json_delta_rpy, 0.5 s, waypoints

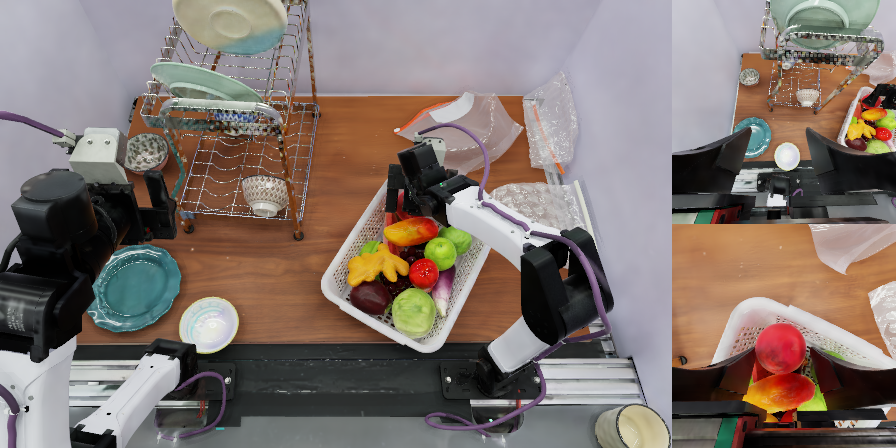R 361 -172 102, 64 -6 -77, -9 -100 0, 86. L 185 295 388, 91 0 -42, -1 -100 -1, 86. Camera -171 13 954, 49 -1 -87, 0 -100 1

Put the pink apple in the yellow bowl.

{"right": {"position": {"x": 6.1, "y": 3.0, "z": -16.5}, "rotation": {"roll": 0.2, "pitch": 0.5, "yaw": 1.6}}}
